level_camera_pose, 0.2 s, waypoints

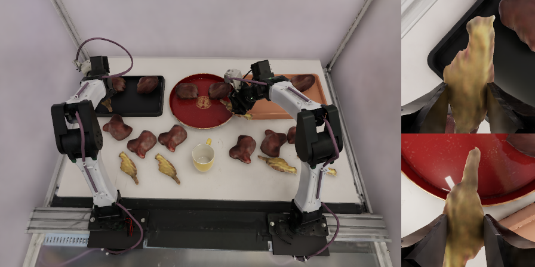R 133 845 606, -60 74 30, 49 4 87, 40. L -410 849 659, -49 73 47, 71 2 70, 42. Camera 939, -1 87 50, 100 1 0
R533711402440574530549504587040 L397712415451573547571502570042

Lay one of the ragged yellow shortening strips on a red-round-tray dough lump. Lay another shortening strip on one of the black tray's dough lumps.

R529708415442571540557500582037 L397709425449572547569501572041
